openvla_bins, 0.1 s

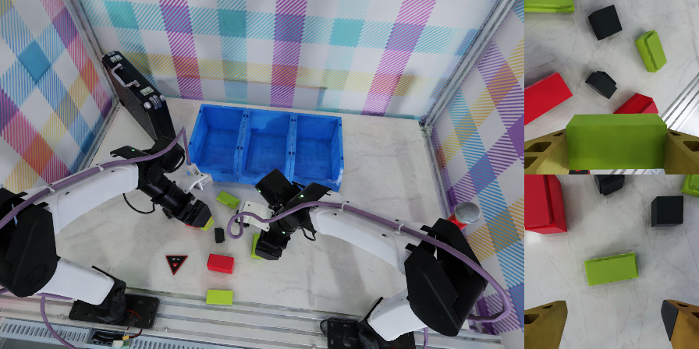R 12 155 792, -34 43 84, 26 -81 52, 72. L -159 112 796, 52 58 63, 68 16 -71, 63. Camera 833, 2 -57 -82

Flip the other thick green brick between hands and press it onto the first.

130 126 123 131 120 140 194 134 124 125 117 134 120 152
